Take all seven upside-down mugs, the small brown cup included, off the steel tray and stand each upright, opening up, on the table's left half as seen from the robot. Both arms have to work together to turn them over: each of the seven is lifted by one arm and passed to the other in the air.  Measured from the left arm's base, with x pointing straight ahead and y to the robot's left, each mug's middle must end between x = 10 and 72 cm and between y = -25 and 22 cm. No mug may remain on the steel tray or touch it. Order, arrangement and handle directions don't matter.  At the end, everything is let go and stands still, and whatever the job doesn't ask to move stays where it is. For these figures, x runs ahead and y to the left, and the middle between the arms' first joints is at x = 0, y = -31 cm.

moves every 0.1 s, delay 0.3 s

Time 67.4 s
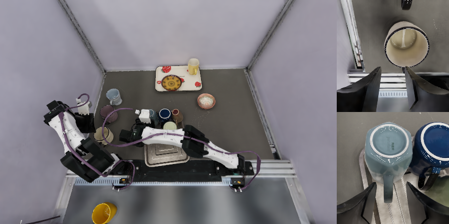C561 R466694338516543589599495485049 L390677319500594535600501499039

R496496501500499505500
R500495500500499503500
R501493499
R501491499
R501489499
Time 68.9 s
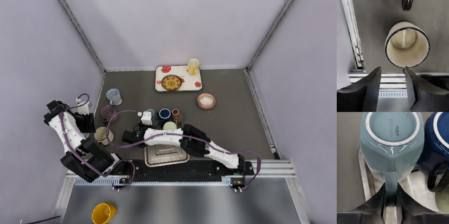C561 R465701339513544589599500486014 L390677320499594535600501499039

R506470500501501496490
R507455500502501495490
R506456502502501496490
R503452503504501500490
R501451503504500503490
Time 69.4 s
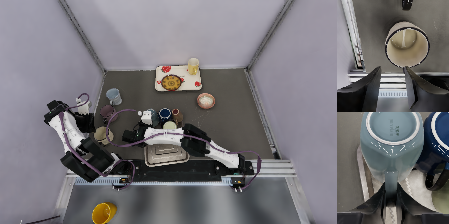C561 R466698338513547588599498487014 L390677320499594535600501499039

R499449503505500504490
R497442505506500512490 L511499501500499495500
R495438506506500519490 L521498503500498489500
R498445506506500523490 L535495507500497482500
R500454506506500526490 L547493510500497477500
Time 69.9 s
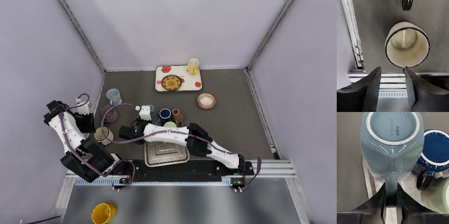C561 R466686339513547587599498487014 L390677320499594535600501499039

R498471506505500522490 L545495509499497477500
R499481506505499523490 L547495509498497475500
R500486507505499524490 L548494510498497474500
R501489505504499523490 L545494510498498476500
R501479506504499526490 L548492511499498475500
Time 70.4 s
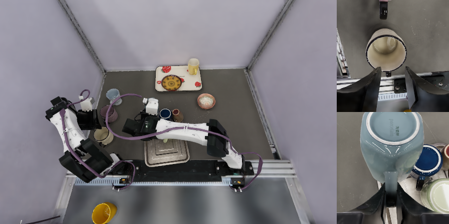C561 R470668338502545589597519488014 L400675324513592538599486500039

R500473506505499530490 L549491512499498474500
R502476505505499527490 L545491511499498476500
R503476505505499528490 L547490513498498474500
R501476506505499529490 L548489514498498474500
R499480505504498527490 L544490513498498475500
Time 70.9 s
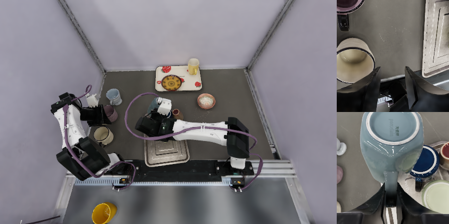C561 R478667338492544589592538490014 L414672329533586538593464501039

R500478505504498527490 L545489515499498475500
R500475505504498529490 L545489517500498474500
R499477504504498527490 L542491515500498476500
R500476504504498529490 L545492515499499474500
R499474504504497531490 L545493515498498473500
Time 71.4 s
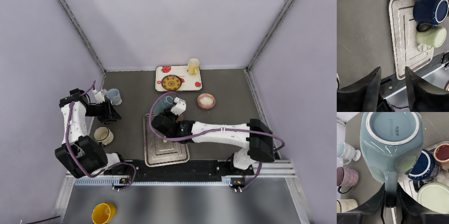C561 R486663338482539590581558491014 L429668334553576538582443500039

R498476503503497529490 L541494514498499475500
R499473504503497530490 L542492516498499475500
R498470504504497532490 L543490518499499474500
R497472503504497531490 L540490516499499476500
R499472502504497532490 L541487516501500475500
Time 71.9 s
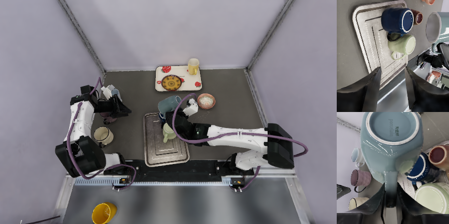C561 R495661338474533591568573493014 L444664341569560540566425499039

R499469502504496533490 L540481517502500475500
R498469502504495532490 L537480515504500477500
R501466502504495533490 L540477513504501476500
R502464502504495535490 L541476511505501475500
R500466501504495532490 L536478508505502478500
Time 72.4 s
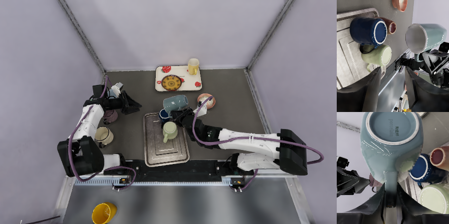C561 R502658339467526591550586494014 L458662347581542540545411501039

R501467501505495531490 L536479507505502478500
R500467500505495530490 L532481507504501479500
R500468500506495529490 L531489506502501481500
R500469500506495526490 L527497505500501484500
R497468501506495524490 L520498506500499488500
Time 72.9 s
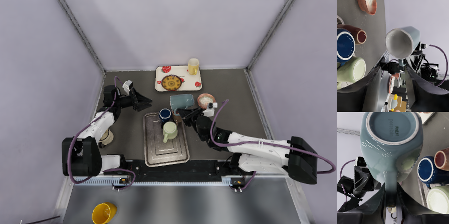C561 R510655339463517591529595494014 L473656350590518540521402497039

R495469500506495521490 L514500506501497491500
R494470500506495519490 L511502504500497493500
R492472499506495517490 L508505503500496494500
R492474499505495515490 L506509502498497496500
R491475500505496514490 L504512502497497498500
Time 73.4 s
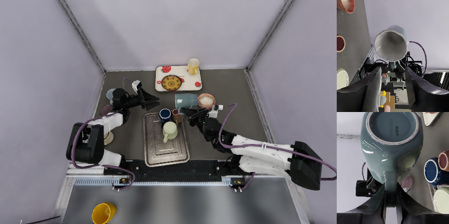C561 R515654340462511592515599494014 L483654351594504534505400498039

R492476500505496513490 L504514502497497499500
R493478500505496513490 L504515501496497499500
R492478500505496512490 L503515501496497500500
R491477500506496512490 L501514501497497500500
R489475500506496512490 L500512501498497500500
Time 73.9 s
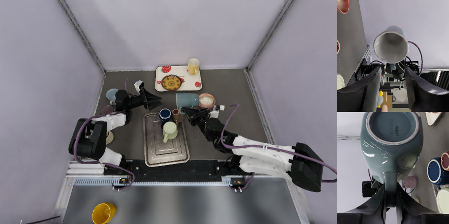C561 R516654340462510592511599494014 L486654352594500534501400499039

R489475499506495512490 L499512501498497500500
R489476499506495512490 L499511501498497500500
R489476499506496512490 L499511501498497500500
R490477500506496511490 L499509501498497500500
R492480501505497509490 L500506501
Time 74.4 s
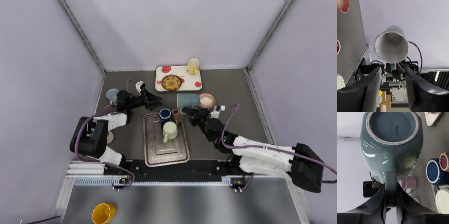C561 R517654340462510592510599494014 L487655352594500533500400500039

R494482501504498508490
R497483501504499507490
R499484501504500506490
R500487501503501504490
R500492501502501502490
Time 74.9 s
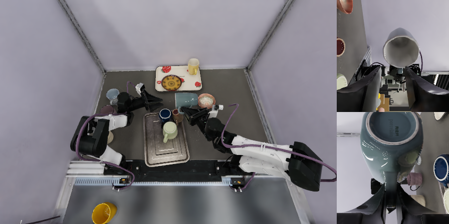C561 R514652340458506590505600496014 L487658352593501536500400502039

R500496501
R501498501
hold
hold
L506501501499498501500
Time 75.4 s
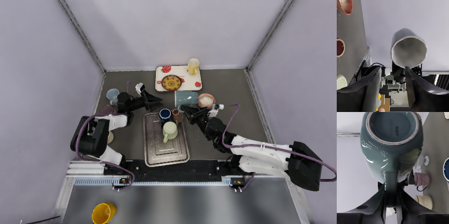C561 R514648340457501590500600499014 L487658352593501536500400502039

L512502503499496502500
L525503501499495502500
L535502499500495503500
L527501500501495503500
L528499502502495503500
L529496504503495502500
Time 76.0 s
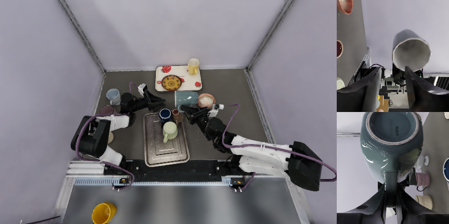C561 R514648340457501590500600499014 L492659351593502537501400504039

L533494505504497501500
L536493504504499500500
L526492508504499500500
L518491507504499500500
R499497500 L510489506505500500500
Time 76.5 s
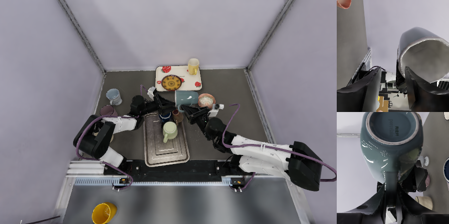C561 R514648340458501591501600499014 L505661347593505537503400505039

R499497500 L506489506505500500500
R499497500 L504490506504500500500
R500497500 L503491505504500500500
R500497500 L503491505504500500500
R499497500 L503491505504500500500
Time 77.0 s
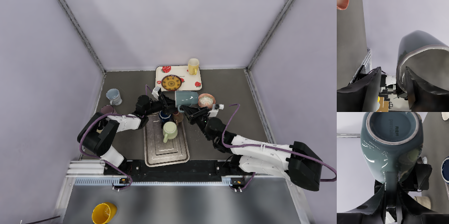C561 R514649340458502591502600498014 L510661348593505537504400505039

R499497499 L503491504504500500460
R499498499 L502494503503500500460
L501498501501500500474
R500498500 L500501499502501500491
R500498500 L500501499502501500491
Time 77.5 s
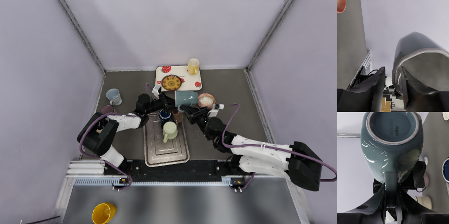C561 R514649340458502591502600499014 L511659349592504538503400503018

R500498500 L500501499502501500491
R500498499500500502536
R500498499500500502536
R505503495499501500531 L494504496501502502491
R509514490496503495500 L487503492500504502492
R512518482496503490500 L474508493498505507492
R515522475496505486500 L462514496497505511492
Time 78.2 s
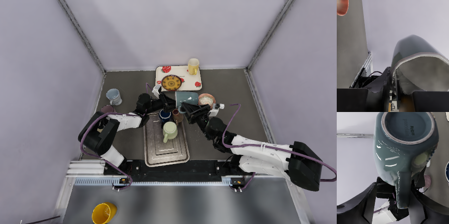C561 R514647340458499591500600501049 L511660350592505539504400503009

R518523479496506486500 L457517502496502512493
R514527485496507481500 L453523510495499517493
R509532489496507477500 L453528512493498522493
R504537492495506474500 L461521510492498519493
R497552492493505465500 L464500508497502517493
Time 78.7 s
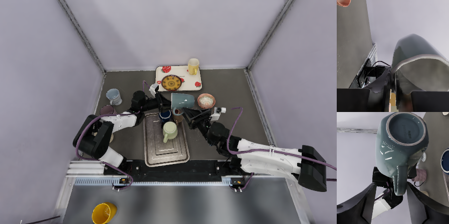C561 R515646332457502590504600500050 L504661348594510531511401500007

R495562494491505457500 L465487507501504516493
R496563495492504458500 L470482505502505513493
R498564493492503456500 L467483506501504514493
R501568492492503453500 L465488505499504515493
R503561492493503457500 L471490504498503513493
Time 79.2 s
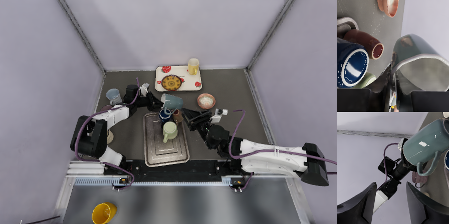C561 R513642329461504592509600499049 L488673357585539535539408507007

R503560491493503456500 L466494510498501515493
R506563491493503453500 L464501510496501517493
R509560491494503456500 L469500508494500514493
R511559490494503455500 L466499510495499516493
R514559490494503455500 L464498510495499517493
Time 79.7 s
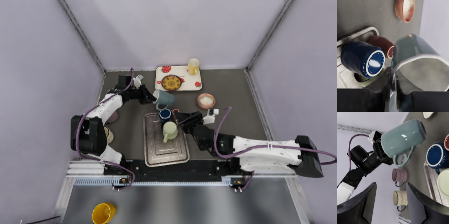C561 R506648327465518592533594494049 L477670363577554535558418499007

R516554491495503458500 L469496508496499514493
R517554490495503456500 L465496511496498515493
R520554490496504454500 L462498510495497516493
R521549491497503457500 L468496508495497514493
R523549490497503455500 L465497510496497515493
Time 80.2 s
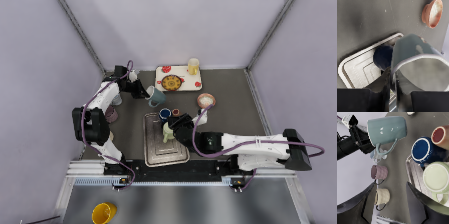C561 R499654325472531591554583489049 L465673371562570534575434497007

R527547490497503453500 L463498509496497517493
R527541491498503456500 L468496507496497514493
R528541491498502454500 L465496510496496516493
R532541491499502452500 L461497510496495517493
R532534493500502456500 L467496507496495515493
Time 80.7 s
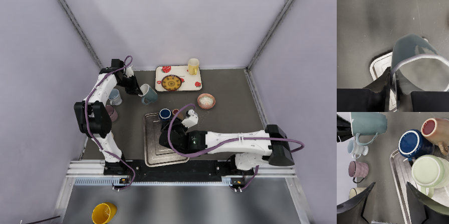C561 R492661323481542589572568483049 L453675379545582534588453496007

R531533491500502454500 L463497509497495516493
R533531491500501452500 L460497509497495518493
R533526493501501455500 L466495508497495515493
R533526493501500455500 L464497512498494516493
R534524493501500454500 L462498513499494516493
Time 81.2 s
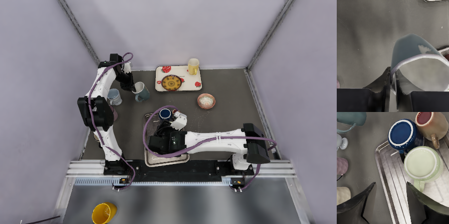C561 R487668320493550587585549479049 L441677386526590534596474495007

R533517494501499459500 L469497509499494513493
R532518494501499460500 L471502512500493511493
R534517494501498461500 L473506514501493510493
R530513495502498465500 L479513518502493507493
R530514495502497467500 L483520520502493505493
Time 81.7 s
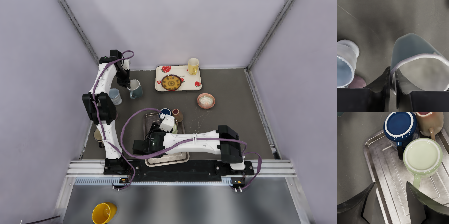C561 R481674318505553585592531476049 L431680394508593535600493494007

R535511496502497469500 L487520515502493502493
R536507497502497471500 L490517511502494500493
R537505498502497472500 L492508504502494499493
R537506498502497472500 L493505498501494499493
R537507498502497472500 L494506495499494499493
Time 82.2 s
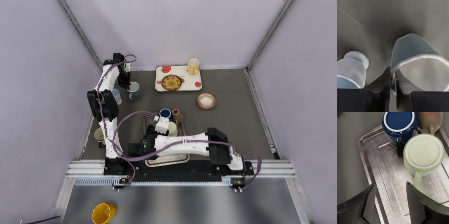C561 R479677317509553585594523475049 L426690400501594534600501494007

R537507498502497473500 L495505495499494499493
R536506498502497474500 L495505494499494499493
R533504499502498476500 L495505494499494499493
R531502500502498478500 L495505494498494499533
R528501501501499481500 L495504495498494499533
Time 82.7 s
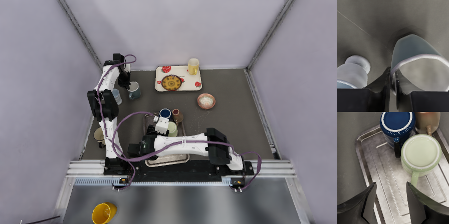C561 R480678317511552585595519476049 L426691402501593536600502494007

R524498500500499485500 L496499488496494499529
R519496500499500489500 L496492481494494499500
R514496500499500492500 L498476476494496499500
R510496500499500494500 L499464473494497499500
R506497500499500497500 L500454473495497499500
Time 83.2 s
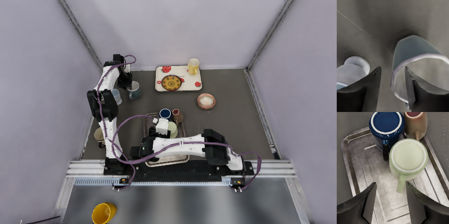C561 R485679317517548586597506477049 L425692402500593536600501496039

R503498500 L499454480
L499451484501498500500
L499454484
L499456485
L498459486501498500500
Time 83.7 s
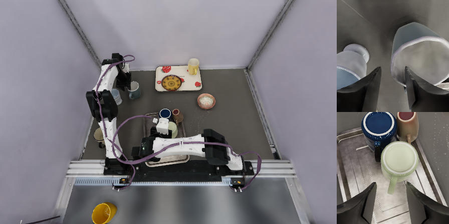C561 R488679317520548586598499478049 L425688397500595530600500497039

L498463485
L498467486
L499467489503498500500
L499466492504498500500
L499466494505498500500
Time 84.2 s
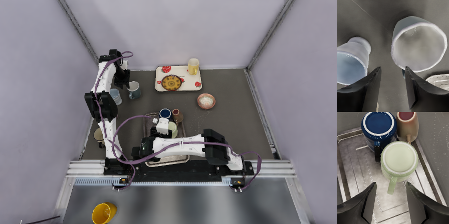C561 R488679317520548586598499478049 L425681395500595530600500498039

L499466495505498500500
L499469495504498500500
L499471494504498500500
L499474492503498500500
L499477491
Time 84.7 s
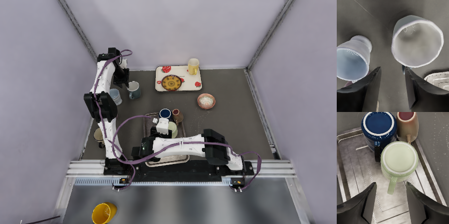C561 R488679317520548586598499478049 L425678395500595532600500498039

L499477491
L499477491
L499479493
L499484495
L499492498
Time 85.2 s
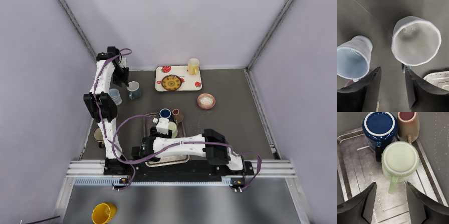C561 R488678317519548586598501478049 L425676395500594533600500498039

hold
L500505500
L500505502
L500505502
L500504502
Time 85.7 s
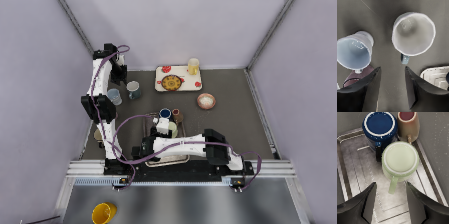C561 R488678317519548586598501478049 L425670393500593536600500500039

L500504502
L500504502
L500505502
L500505502
L500505502
R500504500 L500505502
R501508500 L500505501
R502517501 L500504501
R501523501 L500502501
R500528501501499501500
R497529500
R496529500
